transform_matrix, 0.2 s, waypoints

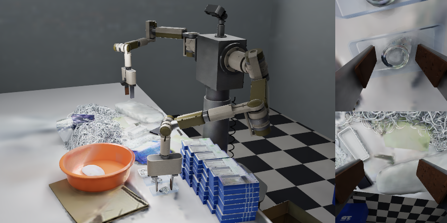R 440 -368 214, 0 1 -100, 14 -99 -1, 78. L 497 455 22, -2 -14 -99, -99 16 -1, 59. Camera 948 1738 883, -32 -88 -34, -94 34 0
right matrix: 0.990 0.142 -0.003 0.440 0.142 -0.990 0.007 -0.368 -0.002 -0.007 -1.000 0.214; gripper: 0.078
left matrix: -0.161 -0.987 -0.015 0.497 -0.977 0.162 -0.136 0.455 0.137 -0.007 -0.991 0.022; gripper: 0.059

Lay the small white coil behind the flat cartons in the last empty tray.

right matrix: 0.991 0.133 -0.004 0.441 0.133 -0.991 0.008 -0.367 -0.003 -0.008 -1.000 0.213
left matrix: -0.165 -0.986 -0.013 0.496 -0.977 0.166 -0.135 0.450 0.135 -0.010 -0.991 0.037; gripper: 0.057
